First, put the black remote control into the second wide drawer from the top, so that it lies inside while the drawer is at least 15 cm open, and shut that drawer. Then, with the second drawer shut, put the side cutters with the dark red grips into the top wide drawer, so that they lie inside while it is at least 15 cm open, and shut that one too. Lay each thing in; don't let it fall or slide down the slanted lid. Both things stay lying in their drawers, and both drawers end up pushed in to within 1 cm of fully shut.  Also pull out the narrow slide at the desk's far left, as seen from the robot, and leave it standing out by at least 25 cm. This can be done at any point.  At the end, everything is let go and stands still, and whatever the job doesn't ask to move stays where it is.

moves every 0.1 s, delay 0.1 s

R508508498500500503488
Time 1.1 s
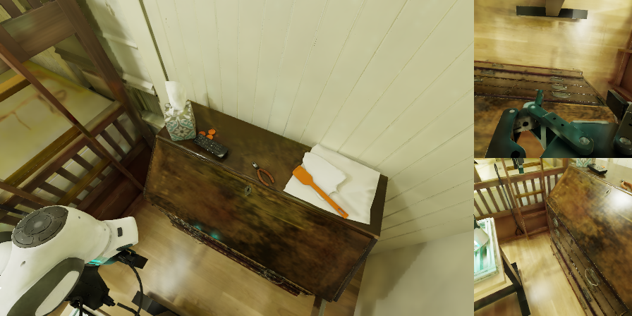C559 R420672262497600495407499537089e376585155

R515516496501500506488
R530532492503499511490
R541544491505499515500
R552556490508499518500
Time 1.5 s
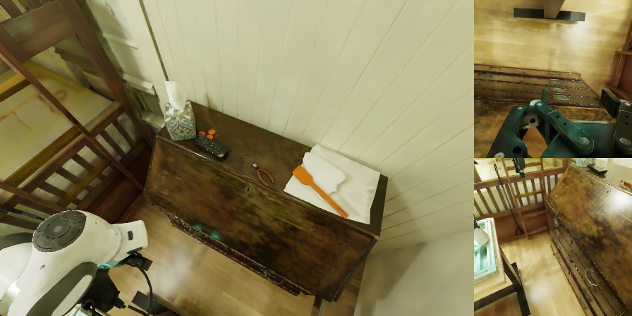C559 R427680258487599497408489536077e381583159

R559563489510500519500
R562567489511501516500
R564569490512502514500
R565569490513502510500
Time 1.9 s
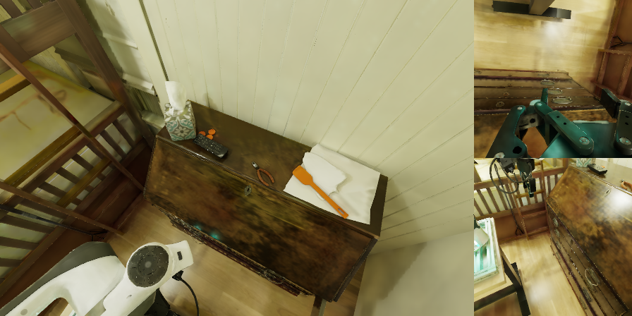C559 R442696254471596506411471536077e390581168

R566569490513503506500
R569568490512503502500
R572567490511503499500
R574568489509503495500
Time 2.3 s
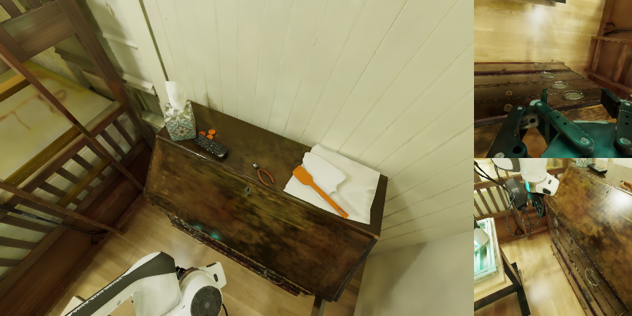C559 R461718249466591522415460535077e404583187

R576570488508504493500
R576572487507504490500
R576573486507503488500
R576573486507503487500
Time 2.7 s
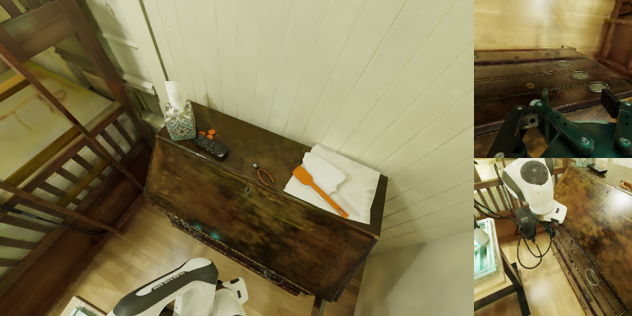C559 R480737245475591532414464536077e418591205

R575573487507503486500
R576573487507504484500
R576572487507504483500
R576572487507505482500
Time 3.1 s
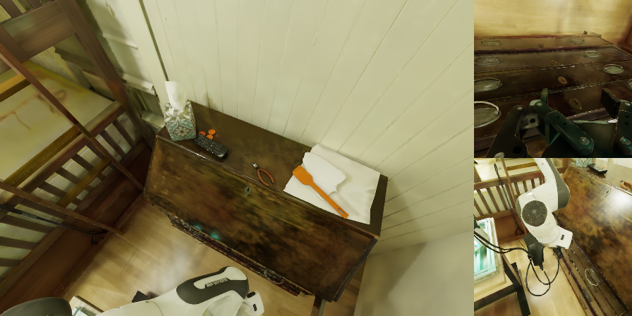C559 R499757240490591540412474539077e434605215

R576572487507505481500
R573573493506505481500
R570574498506505480500
R560573511505504482500
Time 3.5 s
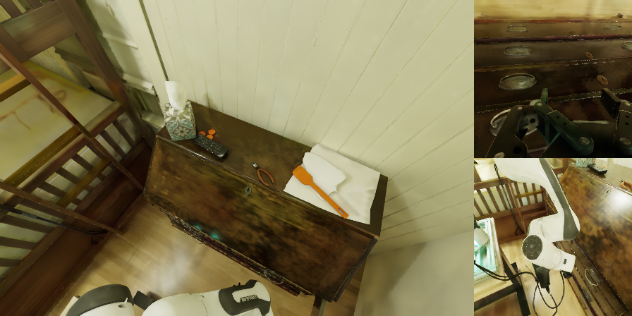C559 R515774237506589546411484542077e447621218

R552572521505504483500
R542568530504503485500
R537564534503503487500
R531552531502502490500
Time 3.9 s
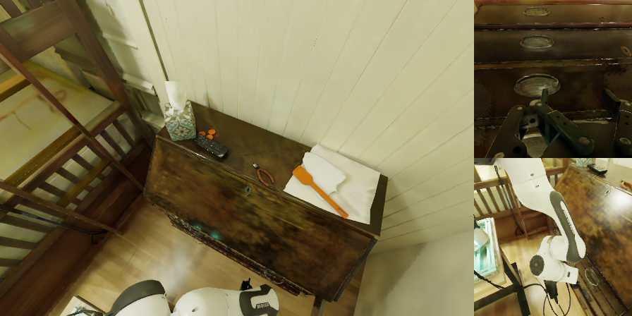C559 R526793244519584551411494545077e455639220

R528541526501502492500
R527530521500501494500
R525523518499501495500
R522517516499501496500
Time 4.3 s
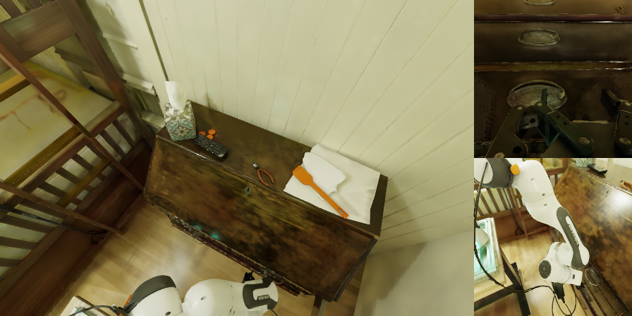C559 R530804251523582552410497544077e457652222

R519514514499502497500
R515510509499502498500
R511506505498502498500
R509503501498502498500
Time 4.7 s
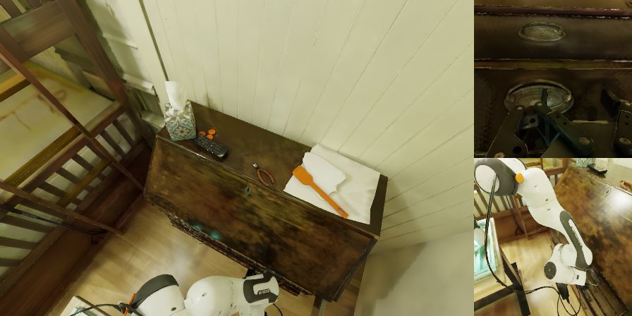C559 R533808255524582553410498544077e457658223

R507501500498503499500
R507500499499503499500
R506500499
R505500500
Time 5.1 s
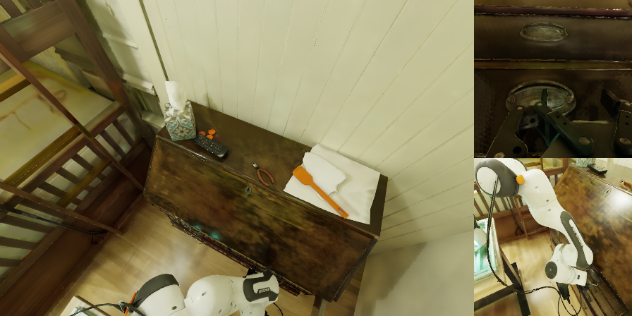C559 R535808254525582551411499545077e457659223

R503500500
hold
hold
hold
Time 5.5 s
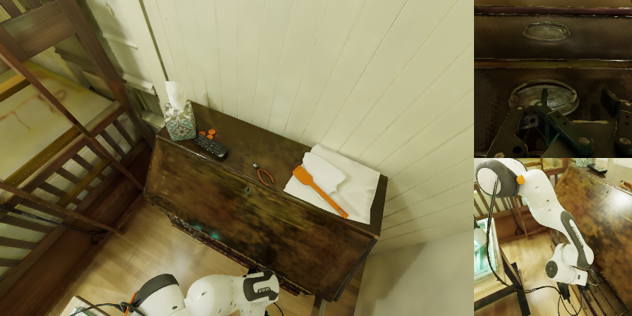C559 R535808255526582551411500546077e457659223

hold
R501501501500500500460
R501503503500500500460
R501504503500500500460
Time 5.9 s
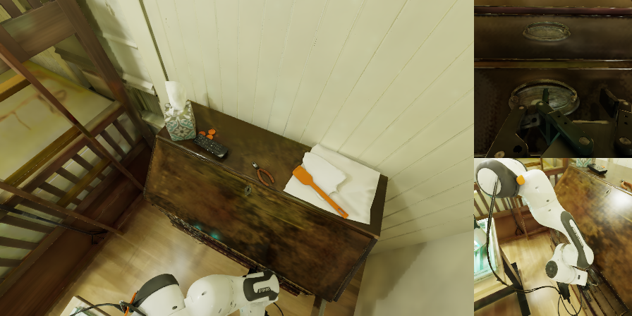C559 R535808255526582551411500546064e457659223

R501504503500500500460
R501503502500500500460
R501501501500500500460
R501500501500500500467
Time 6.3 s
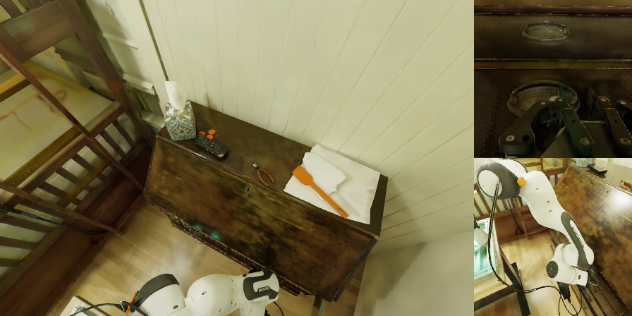C559 R535809255526582551411500546024e457660223

R500499500500500500477
R500499500500500500487
R500499500500500500489
R496500491500500500489
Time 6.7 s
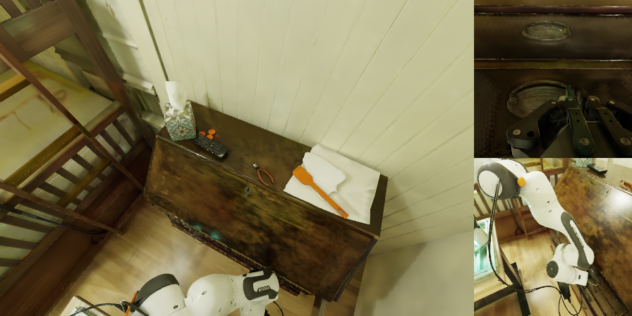C559 R535809256526582551411500546012e457660223

R492500483500500500489
R485500470499500500490
R478500457
R469500440497499502490
R462500426497498502490
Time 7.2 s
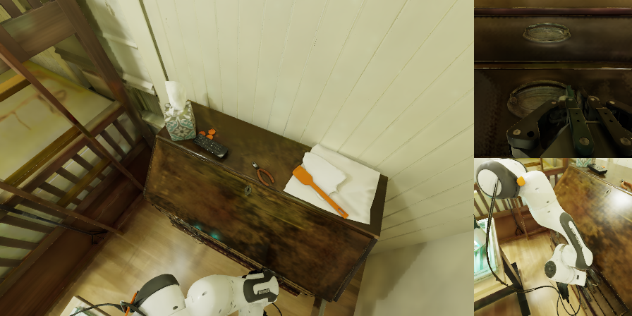C559 R533809250527582551412500547012e458657222

R457500416496498503490
R454500410495498503490
R453500409495499503490
R454500409495499502490e502480491
